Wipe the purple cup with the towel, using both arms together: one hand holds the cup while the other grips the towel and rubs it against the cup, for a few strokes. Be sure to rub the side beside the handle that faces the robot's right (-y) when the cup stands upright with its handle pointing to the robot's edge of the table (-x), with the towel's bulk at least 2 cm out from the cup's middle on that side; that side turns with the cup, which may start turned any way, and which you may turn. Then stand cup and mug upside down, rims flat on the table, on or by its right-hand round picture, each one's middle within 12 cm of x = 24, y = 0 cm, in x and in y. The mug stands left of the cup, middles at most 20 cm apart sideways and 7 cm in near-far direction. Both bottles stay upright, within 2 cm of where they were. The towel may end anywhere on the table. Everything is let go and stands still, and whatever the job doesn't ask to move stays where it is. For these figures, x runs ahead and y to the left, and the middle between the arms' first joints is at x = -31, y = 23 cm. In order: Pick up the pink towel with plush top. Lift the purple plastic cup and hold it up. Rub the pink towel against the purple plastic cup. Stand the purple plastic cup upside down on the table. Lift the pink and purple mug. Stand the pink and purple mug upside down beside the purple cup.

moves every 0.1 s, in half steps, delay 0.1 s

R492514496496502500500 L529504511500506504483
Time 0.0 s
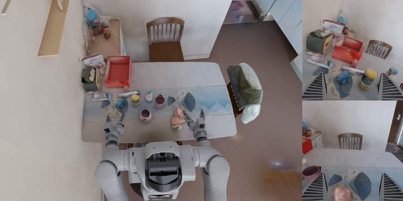C562 R572774374494537593600499507119e560731211 L442774369494536593594472517119e465734208

R484528489492504500500 L561508525498512508483
R477538485488504501500 L584512536496518510493e419546522
R475546481486506501500 L598514541495522512500e410564538
R475546481486506499500 L610512545497526514500
R473546481486506499500 L606514545497524514500
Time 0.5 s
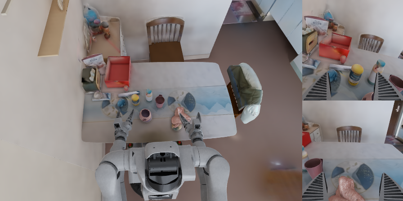C562 R566783370498546589600500503119e559730211 L463777377505539592598480503101e454745215

R473548483486506501500 L604512547497522514500
R473548483486506501500 L602512547497522514500
R475548483488506501500 L600512549497522514500
R475548483488506499500 L598512551497522516500
R475550483486506499500 L598510551497522516500
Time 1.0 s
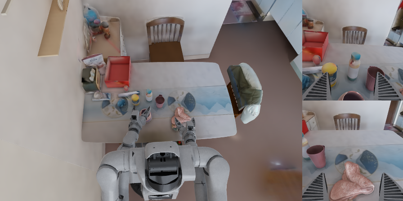C562 R559795365502556583600501497119e557731212 L491781387519544588598491483101e447763238

R475550485486506501500 L596508551499520514500
R479550487488506501500 L590522550499518514500
R481550487490506500500 L586538550497518514500
R486548491492504500500 L552558537500512510500
R492546496 L523570523500506504500
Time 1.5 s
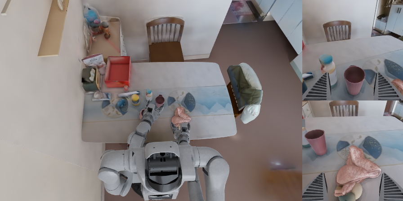C562 R553809362505564576600501493119e553734214 L513791398528548583595501468101e448773261

R500534500 L510566508
R502524500 L506552500
R500512502 L504528498
R498504502 L502512496
L502504498
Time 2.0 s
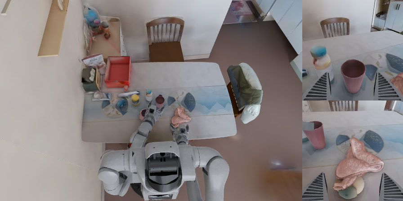C562 R553813361505565576600500493119e552735215 L514799399529548583594501467101e446773261

L502504498
L502502498
L502504498
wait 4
R501526516 L507518520500496500500
R502550532 L514536539500492500500
R502560542 L518542551502492500500
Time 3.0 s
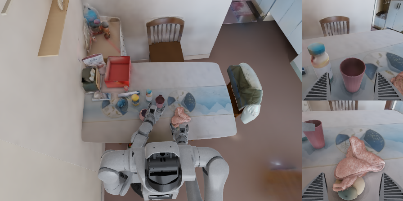C562 R554818364505565576600501493119e551739218 L516804402527549583595500469101e448773263

R500558546 L515540555502492500500
R498544538e510546535 L512530545502492502500
R499530528e517536525 L508518532502494500500
R505514514 L503506518
R504504506 L498498510
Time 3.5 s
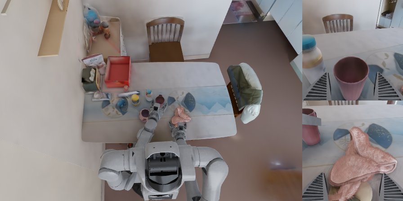C562 R553828372505565576600501493119e551748225 L519812410524549584596500473101e454775268

R504500502 L498494506
R504500500 L498496506
R504502498 L498498502
R504502498
R504500498
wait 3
R502500500500500500460 L500498500500500502460
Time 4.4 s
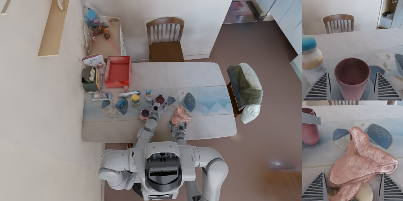C562 R553828372505565576600501493119e552749226 L519812411523548584596500473101e454775269

R500500500500500500460 L500498500500500502460
R498500500500500500460 L500500500500500500460
R498500500500500500460 L500500502500500500460
R498500500500500500460 L500500502500500500460
R498500500500500500460 L500500500500500500460
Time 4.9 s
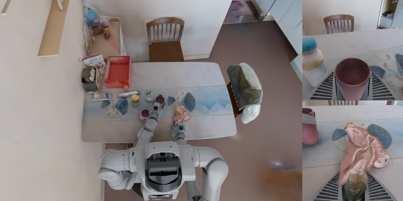C562 R554828372505565576600501492045e552749226 L519811411523548585596501474074e454775269

R498500498500500500460
R498502498500500500460
R500500500500500500460
hold
hold
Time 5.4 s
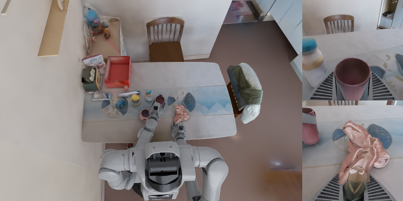C562 R554828372505564576600501492045e552748226 L519811411523548585596501474074e454775269

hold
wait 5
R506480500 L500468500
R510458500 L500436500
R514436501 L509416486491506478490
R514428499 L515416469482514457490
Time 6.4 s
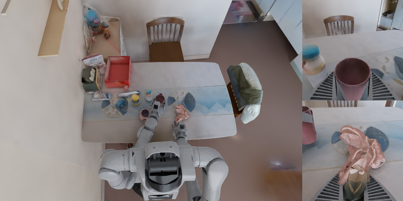C562 R556821372506565576600501492031e552746224 L519802410527550582596495472074e456775270

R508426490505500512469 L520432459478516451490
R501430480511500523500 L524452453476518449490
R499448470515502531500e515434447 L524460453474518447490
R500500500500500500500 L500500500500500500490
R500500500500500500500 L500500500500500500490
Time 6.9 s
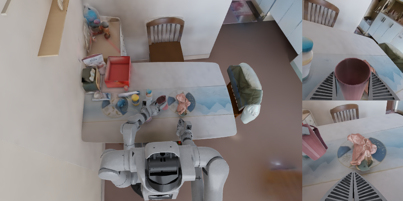C562 R557809369499561579599512492000e553740218 L522793402551549571586461466074e458775269

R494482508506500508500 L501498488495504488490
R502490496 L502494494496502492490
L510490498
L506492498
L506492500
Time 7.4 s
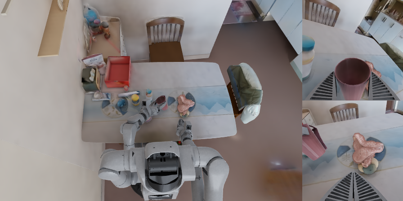C562 R556808369497560580599515492000e554740218 L521794401553549569583456467074e458775269

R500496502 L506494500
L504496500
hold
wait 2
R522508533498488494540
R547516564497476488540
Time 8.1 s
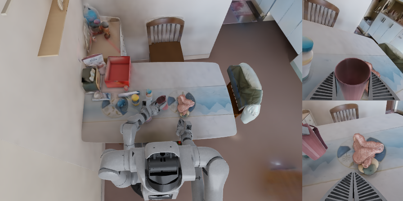C562 R558809371496561579599514495013e557745223 L522793401554548569583455466074e458775269

R554510587497470484540
R552512591497470482540
R541508574499478486540
R529504555498484490540
R515502529498492494540
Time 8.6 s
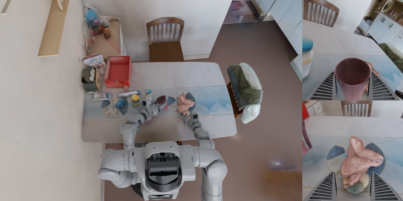C562 R570812388486564575599503516092e571764241 L522793401554548569583455466074e458775269

R507500512500498498528
R502502502500500500512
hold
hold
hold
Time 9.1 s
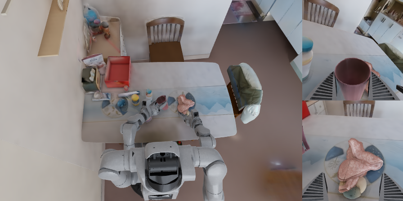C562 R570812389486564575599502517119e574766246 L522793401554548569583455466074e458775269

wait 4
R497524518
R492550534
R492564544
R496566548
R498550538
R499534528
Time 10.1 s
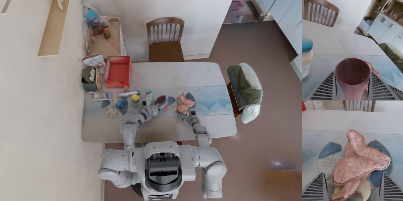C562 R569826398486565575599502517119e573769251 L522793401554548569583455466074e458775269

R497516514
R498504506
hold
hold
hold
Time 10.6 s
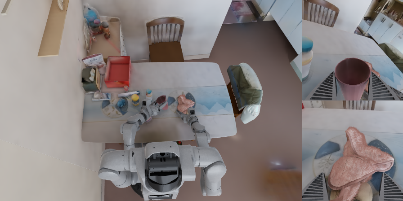C562 R569828400486564575599502517119e573770254 L522793401554548569583455466074e458775269

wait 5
R500502500500500500460
R500504502500500500460
R500502502500500500460
R500502500500500500460
R500500500500500500460
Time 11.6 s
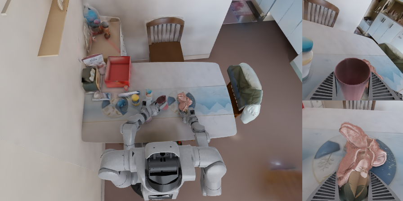C562 R569829400486564575599502517046e573770254 L522793401554548569583455466074e458775269

R500500500500500500460
R500500498500500500460
R500500500500500500460
R500500500500500500460
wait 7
R508468500 L514486501491508488490
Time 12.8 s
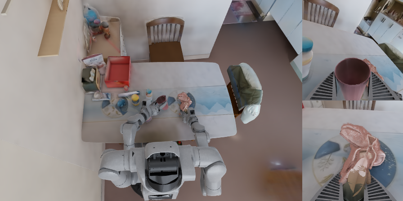C562 R569829400486564575599502517044e573770254 L522793401554548569583455466074e456775271

R516436501 L526474503481516473490
R514402495504502510490 L538462508476522461490
R509388488507504520490 L536460508468528452490e366480616
R491412470512508539490 L537450512461534442490e374468634
R474440455516510553490 L537434518455536432490e385456647
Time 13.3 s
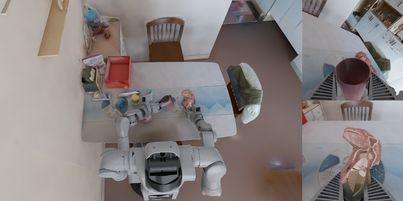C562 R571807398480558579598515514044e570768252 L533787399575541551563432462074e446773286

R471464445517514557490 L533424526451536428490e403444654
R473472445517516557490 L526424533453534432490e425436653
R477480441513516559490 L522434537459530440490e449430642
R477478443513516557490e451448440 L525450529466526450490
R479478445515516557490e467446442 L525458521472522459490
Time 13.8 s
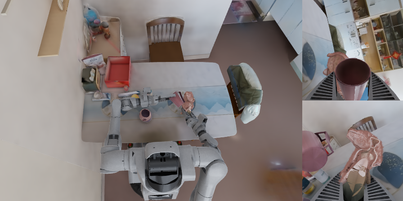C562 R563796386467530590579560510044e553759238 L544771401599503516505402483074e432760316

R477482441515514557490 L523464519476520465490
R477480445515514557490 L515472517483514475490e506424592
R474474451515516557490e469458471 L507478520489508483490e509432572
R467470484512512543490e487472477 L495488520494502492490
R464476508507508528490 L493498514
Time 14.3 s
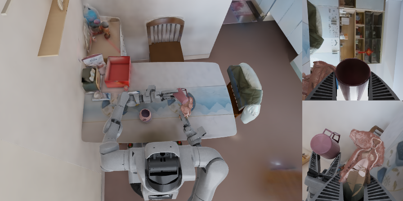C562 R555789376470501595544589513044e545749230 L549765403598482505483402499073e434746335

R471474527503504514490 L498502504
R480480533e518506497 L500504500
R489484522e526506491 L500504500
R498492506 L500504500e492490504
R502494502 Le492490504
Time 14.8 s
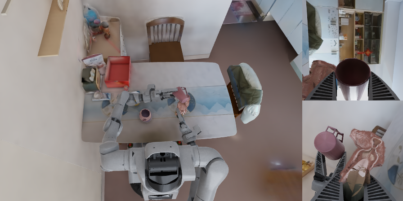C562 R550786381472498596539591513044e545749229 L550765403598482504482402499073e434745337

R502494502 L494502508
R502494502
R502496502 L502504494
L502504496
hold
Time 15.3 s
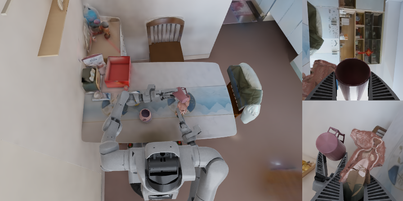C562 R550785381472498596539591514043e546749229 L549765403598483504483401499073e434744338

hold
L498496502
hold
hold
hold
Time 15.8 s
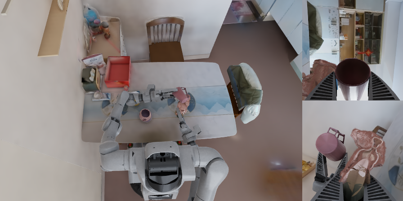C562 R550785381472498596539591514043e547749228 L549765404598483505483401499073e433744338

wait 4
R500496498
R500492498
R500492498e533496482
R498494496e545496476
R494496494
R494494496
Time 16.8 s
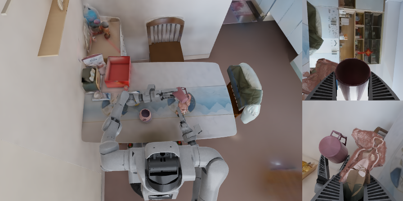C562 R551782381472497596539591514043e552748225 L549765404598483505483401499073e433744338

R494492498e531496487
R492496498e537498486
R494500498
R494496498
R494492498
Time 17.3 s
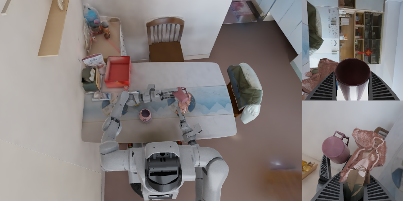C562 R550780382472497596540591514043e556748224 L549765404598483505483401499073e433744338

R494496498e518496493
R494498498e520498493
R494496498
R494494498
R494496498
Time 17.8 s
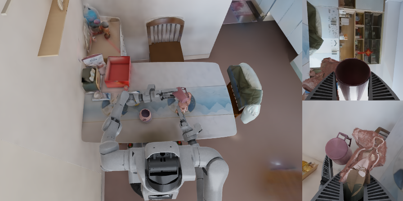C562 R550778382472497596540591514043e558747223 L549765404598483505483401499073e433744338

R494498498
R492496498
R492494498
R492498496e510496494
R492498496e512496495
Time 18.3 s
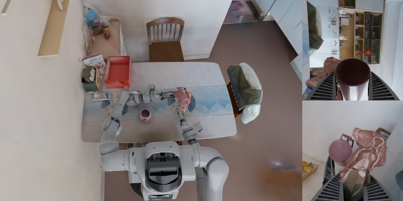C562 R550776382472497596539591514043e559747222 L549765404598483505483401499073e433744338

R494496498
R494492498
R494496498
R494496498
R494494498
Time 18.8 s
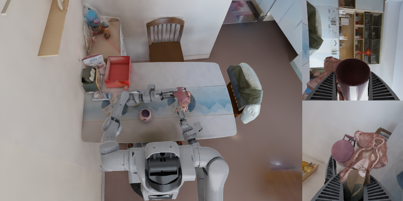C562 R550774382472497596540591514043e560746221 L549765404598483505483401499073e433744338

R492492498
R494496498
R494498498
R494500498
R494502498
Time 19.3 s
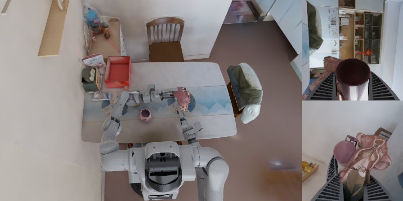C562 R549773383472497596540591514043e560746221 L549765404598483505483401499073e433744338

R494502498
R496502496
R500500500
R500500500
hold
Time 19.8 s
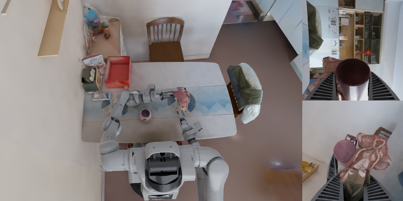C562 R549773382472498596539591514043e560746221 L549765404598483505483401499073e433744338

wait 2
R491504520
R480508537
R494502510
R515492475
R528490455
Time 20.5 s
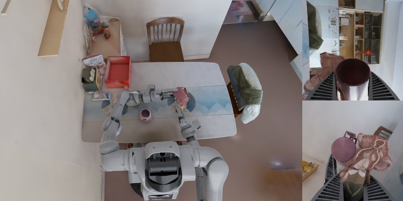C562 R548773384472498596539591514043e560748223 L549765404598483505483401499073e433744338

R528490451
R507498488
R483508527
R472508547
R472506549
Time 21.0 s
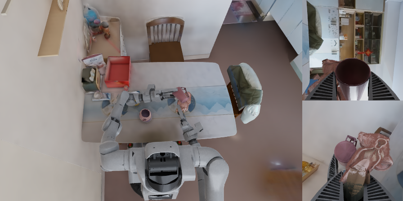C562 R549773383472498596539591513042e561745220 L549765404598483505483401499073e433744338

R493498512
R515492475
R526490455
R526488451
R507498488
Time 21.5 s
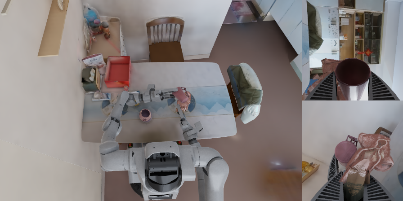C562 R551772379472498596539591514042e560746221 L549765404598483505483401499073e433744338

R485508525
R474510545
R472508549
R493500512
R515492475
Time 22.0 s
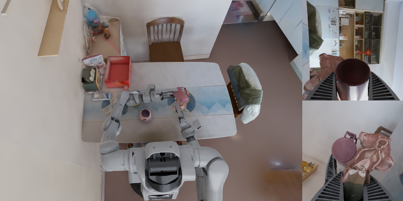C562 R547773386472498596539591514042e560747222 L549765404598483505483401499073e433744338

R526490455
R528490451
R507498488
R483508527
R472510547
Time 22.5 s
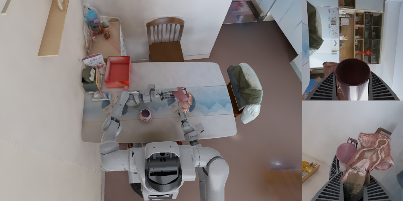C562 R550773381472498596539591513042e561744219 L549765404598483505483401499073e433744338

R472508549
R493500512
R517492475
R526490457
R520490461
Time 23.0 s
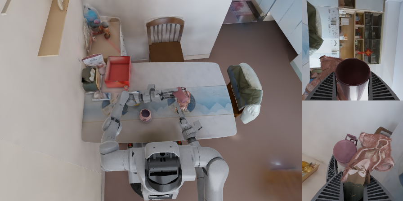C562 R550772382472498596539591514042e560746221 L549765404598483505483401499073e433744338

R517492469
R511496482
R500500500
R493498512
R491500516
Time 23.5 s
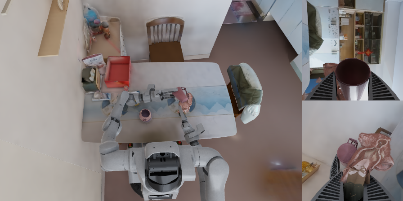C562 R551772379472498596539591513042e561742218 L549765404598483505483401499073e433744338

R491500514
R491500512
R491502512
R491502512
R494502510
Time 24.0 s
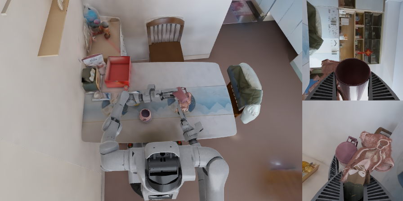C562 R550772382472498596539591514042e561745220 L549765404598483505483401499073e433744338

R494502508
R496500504
hold
hold
hold
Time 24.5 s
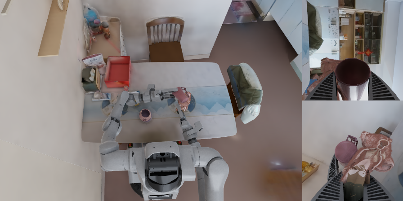C562 R549772382472498596539591514042e561745220 L549765404598483505483401499073e433744338

R500500500
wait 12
R509518474
R520538449
R559558443493502484490
R586564450487502469490
R600554469488500457490
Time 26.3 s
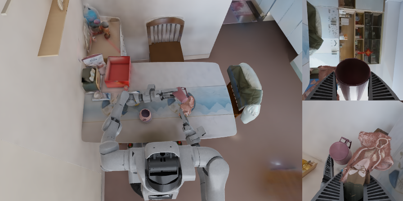C562 R560780373472503596548587512042e565741217 L549765404598483505483401499073e432744337

R605546483486500453490 Le490486508
R609542491484502451490 L494508496494494504490e469514473
R605540491484500449490 L480510501490486510490
R607540491486500449490 L481528475478484509490
R606540493486500451490 L484538461471484511490
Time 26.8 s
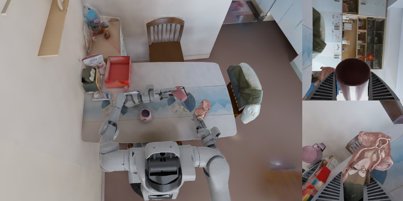C562 R587791371479524595581558503042e577739215 L546766404598488514488401504073e427749327

R610542493484502451490 L484542461471480511490e447544391
R610542493484502451490 L482540463469480513490e443528395
R611544491486500451490 L478544467469480515490
R613546491486500451490 L481534469471480511490
R600560497488502457490e521520519 L486534465470480509490
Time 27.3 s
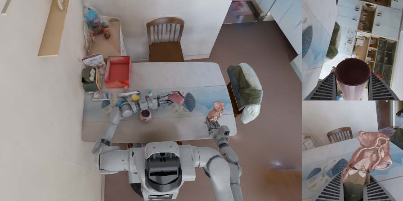C562 R616802369495542591598518498041e586739218 L539774399594505533496403525073e417759303

R584574500492502464490e511532527 L486532465470482509490
R550584502495502480490 L490530465472484509490
R522582503498502494490 L494526468476486507490
R508564504 L499518470480490503490
R504546504 L503514474484494501490
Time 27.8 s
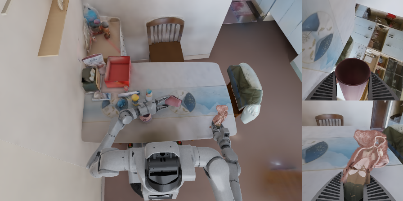C562 R626823369503547588600501496041e588746223 L534780395586522546500410543073e413761287

R504520504 L509508480490498498490
R504504502 L513502485494500496490
L513500489496502496490
L512498491
L512498491
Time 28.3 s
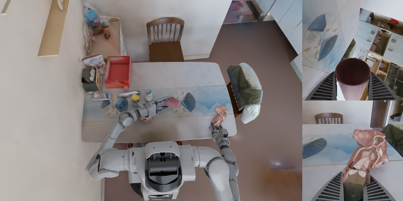C562 R626824369503546589600501496041e588748225 L533781394586523546500411545073e413761284

L514498491
L510498492
L504500498
hold
hold
